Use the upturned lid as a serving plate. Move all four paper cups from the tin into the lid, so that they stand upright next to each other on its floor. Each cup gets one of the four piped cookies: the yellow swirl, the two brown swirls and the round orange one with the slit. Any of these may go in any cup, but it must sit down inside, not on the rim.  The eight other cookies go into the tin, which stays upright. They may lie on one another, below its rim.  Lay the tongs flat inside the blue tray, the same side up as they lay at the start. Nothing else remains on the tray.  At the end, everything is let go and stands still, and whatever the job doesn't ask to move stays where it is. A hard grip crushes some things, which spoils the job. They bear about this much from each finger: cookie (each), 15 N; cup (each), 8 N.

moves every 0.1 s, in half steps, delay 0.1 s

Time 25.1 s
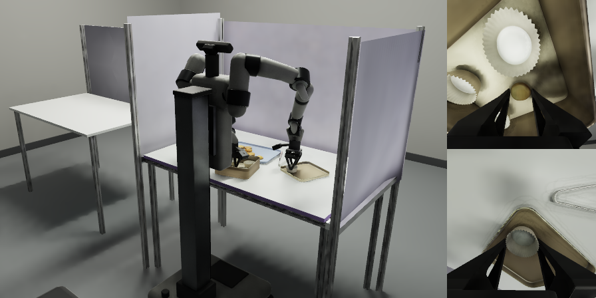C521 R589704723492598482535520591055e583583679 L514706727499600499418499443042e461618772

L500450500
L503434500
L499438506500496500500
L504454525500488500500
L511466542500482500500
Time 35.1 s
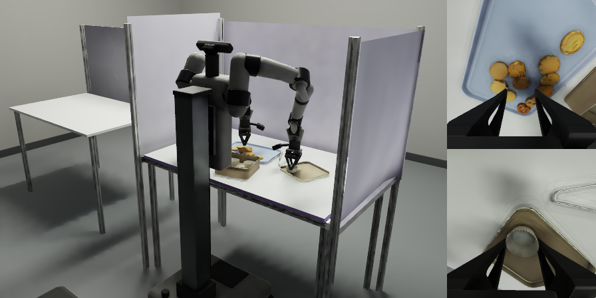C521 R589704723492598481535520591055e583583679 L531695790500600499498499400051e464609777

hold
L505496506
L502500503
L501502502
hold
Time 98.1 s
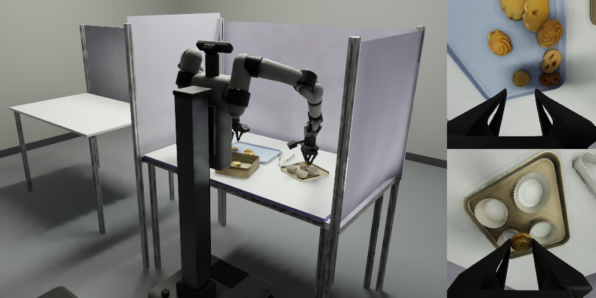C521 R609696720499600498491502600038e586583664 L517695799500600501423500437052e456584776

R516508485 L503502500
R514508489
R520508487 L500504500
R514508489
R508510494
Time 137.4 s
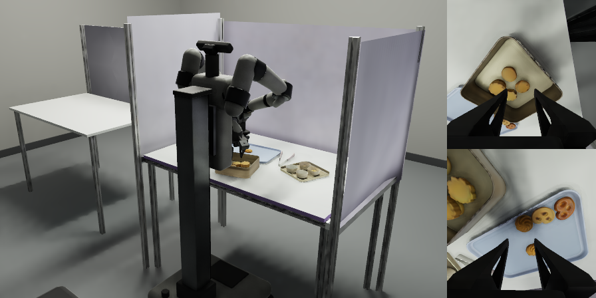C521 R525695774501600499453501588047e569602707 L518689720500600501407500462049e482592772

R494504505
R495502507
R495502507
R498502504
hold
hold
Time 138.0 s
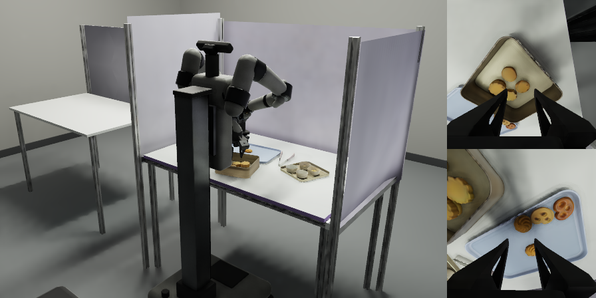C521 R525695775500600500453501588047e569603708 L518689720500600501407500462049e482592772

hold
R491518502498504501507
R487532503498508501507
R486528501498508501500
R494524499
R500522500
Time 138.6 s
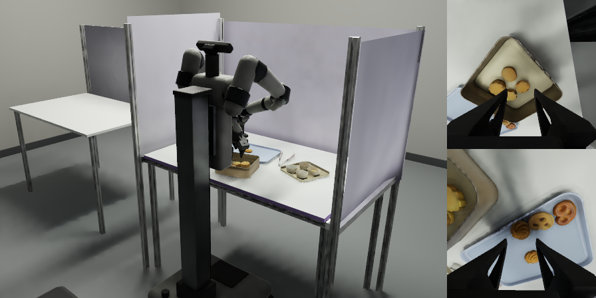C521 R523700776499600499456501590053e567606709 L518689720500600501407500462049e482592772

R502522499
R498518497
R499514498
R499514498
R500512497
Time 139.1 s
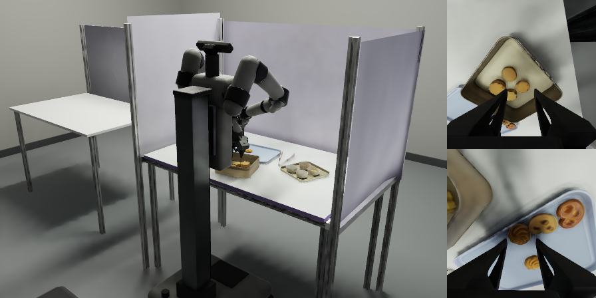C521 R523704776500600499457501590053e566609709 L518689720500600501407500462049e482592772

R495510494
R491508495
R493506495
R496502498
hold
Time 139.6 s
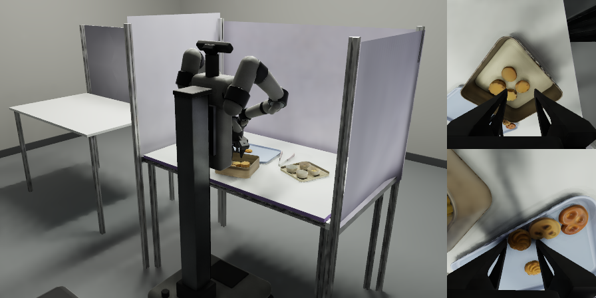C521 R522705775499600499456501590053e565610709 L518689720500600501407500462049e482592772

hold
hold
R502502499502500499485
R502502499502500499485
R499500498500500500492
hold
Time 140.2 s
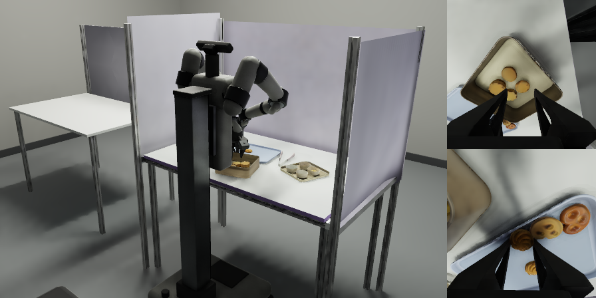C521 R522706775500600499457501590040e566610709 L518689720500600501407500462049e482592772

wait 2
R504472502
R507442505
R511426507
R518422513
R515456506
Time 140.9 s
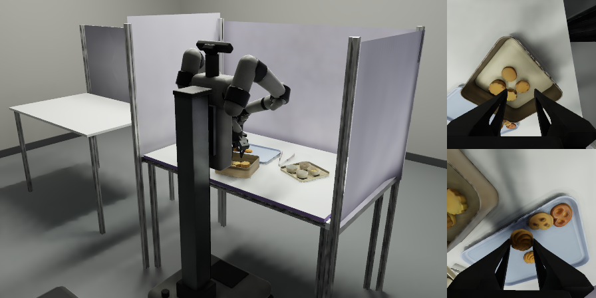C521 R521697775499600499456500590040e568606709 L518689720500600501407500462049e482592772

R508484501
R506498498
R503500498
hold
R503498498
hold
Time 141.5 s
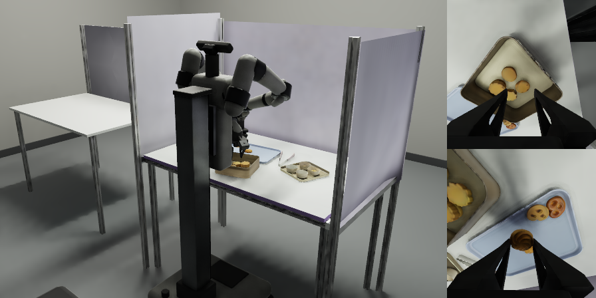C521 R523692776500600500456500590040e569602708 L518689720500600501407500462049e482592772

hold
hold
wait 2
L480500511497502500500
L462498523
L450498537
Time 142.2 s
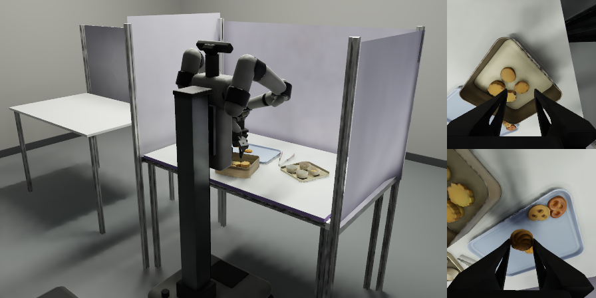C521 R523692776500600499456501590040e569602708 L516689721500600500407500463049e480590772

L455496533
L454496529
L456496528
L457498527
L458496528
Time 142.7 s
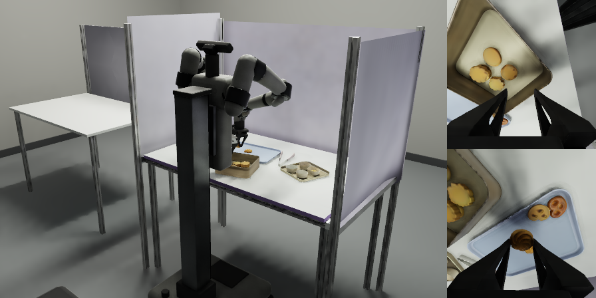C521 R523692776500600499456501590040e569602708 L505689729500600500407500463049e469581773

L459496525
L460496527
L462496526e447476491
L462496523e446478490
L461498521
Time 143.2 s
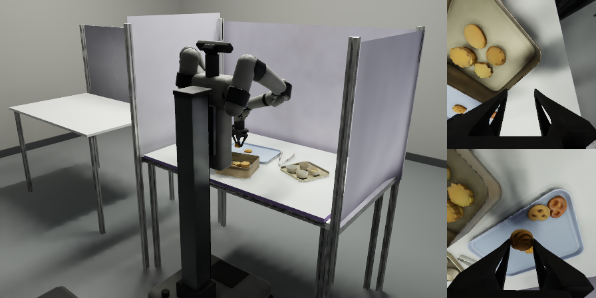C521 R523692776500600499456501590040e569602708 L494689736500600501407500464049e459573771

L462498520
L467498526
L466498525e435488483
R521494481500502500500 L466498527e413500480
R541488462500506500500 L464500519
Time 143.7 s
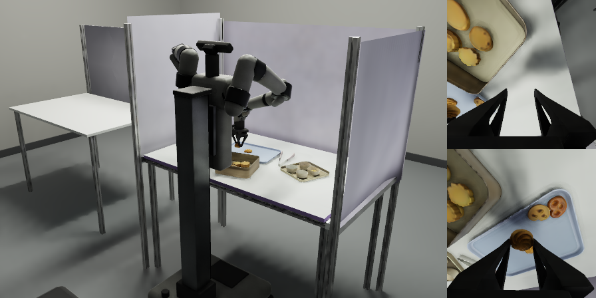C521 R523692775499600499456501590040e570601707 L485689742500600501406501465049e447568767

R564490452502508499500 L469500507
R569496455503510498500 L472500507
R558502457500508497500 L475500504
R553502458502508499500 L477500503
R555498456502508499500 L475502504
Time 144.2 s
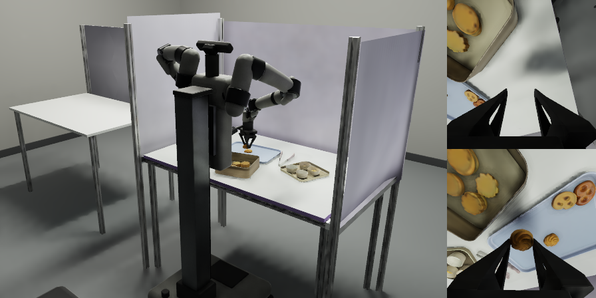C521 R535690764499600499462501592040e578596697 L479689747500600501407501463049e432567762

R553502458502506499500 L477502506
R554502459502506499500 L477502506
R554500455502506499500 L476502509e460502473
R550500457502506499500 L476502509e462504474
R552500456500506500500 L479502509
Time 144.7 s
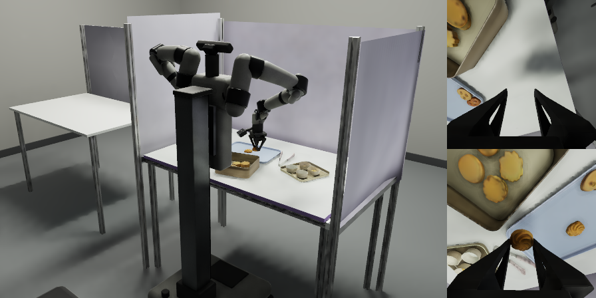C521 R548690753500600499467501595040e583591686 L473689748500600500407500464049e424567756

R554498455501506502500 L483500511
R550500457502508499500 L484500515
R552502456502508499500 L484498518e470504475
R551500455502506499500 L480500513e466506473
R552500459502506499500 L481502505
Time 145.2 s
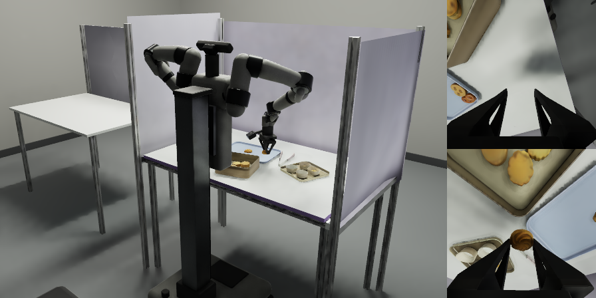C521 R559690742499600499473501596040e585586675 L469689752500600501407501464049e418567752

R553500458502506499500 L484502500
R554500455503506500500 L487500506
R551500455502506499500 L486498511
R552500456502506499500 L486498514e479502481
R555500456502506499500 L486498514e481504482
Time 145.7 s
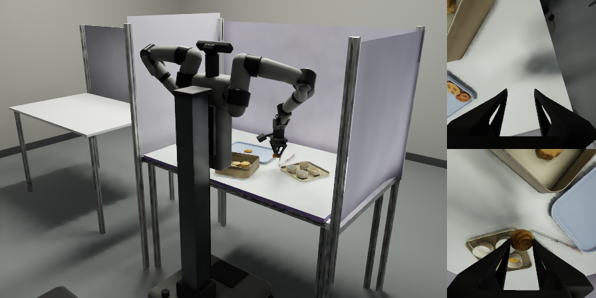C521 R571690731498600498479501598040e586581664 L466689753500600500407500463049e415567748

R556500458500506497500 L483502501
R559504456500508497500 L484504492
R559502453502508499500 L487502503
R556504455502506499500 L487502506
R558506454500506497500 L487500510
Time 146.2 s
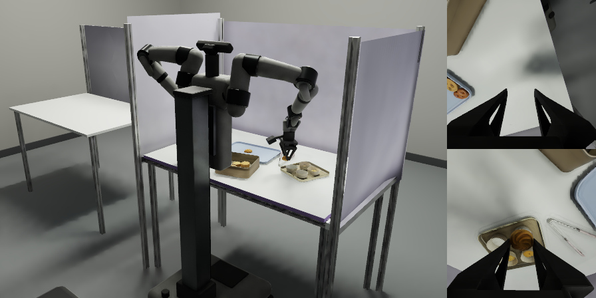C521 R583690720498600499484501599040e585578656 L464689754500600500407500463049e412567745

R558510454500506497500 L490500510
R552512453500506497500 L491500507
R544518460502506499500e500508477 L492500509
R532524467500504500500 L496498508
R528528468500506500500 L496498511
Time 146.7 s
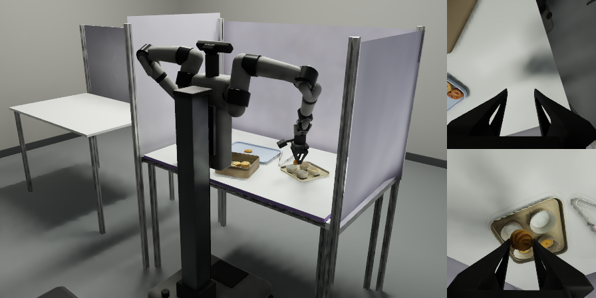C521 R595692711499600499489501599040e584577651 L461689754499600498407499463049e412566744

R523522477 L497498510
R519516485 L497498510
R514518492 L499498508
R508518497 L499498508
R502518499 L499498508
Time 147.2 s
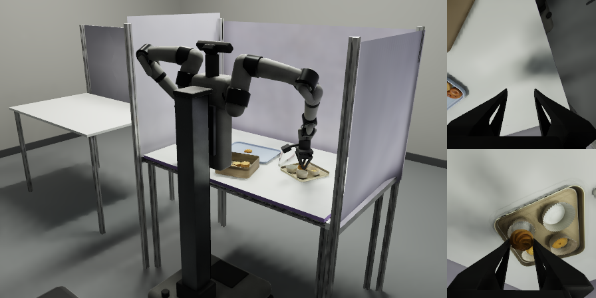C521 R599696706499600499492501600040e585579650 L461689754499600498407499463049e411566744

R500516503 L499498508
R502516503 L501500507
R504514502502500499500 L501500504
R502514503 L500500503
R502512503
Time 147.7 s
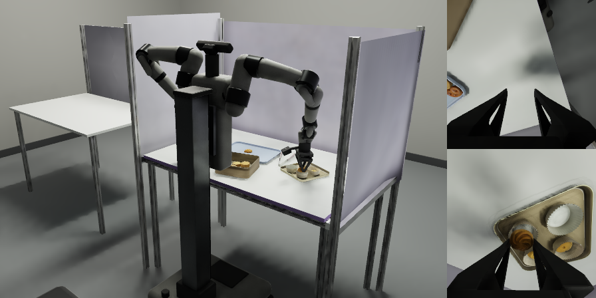C521 R599699706499600499492501600040e585581650 L460689755499600499407499463049e411566743

R502510503
R505506503
R505504503
R505504503
R502504503
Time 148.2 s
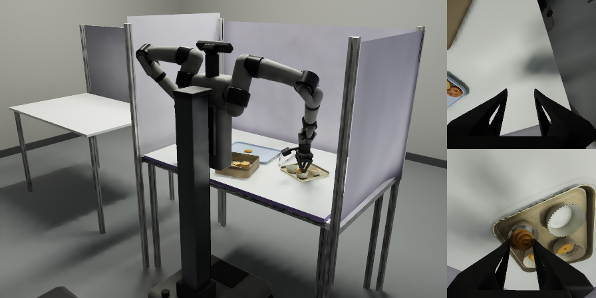C521 R599700706499600499492501600040e585582651 L460689755499600499407499463049e411566743

hold
hold
hold
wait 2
R500500500498500501508 L525502516500490500500
R500500500498500501508 L549504533500480500500
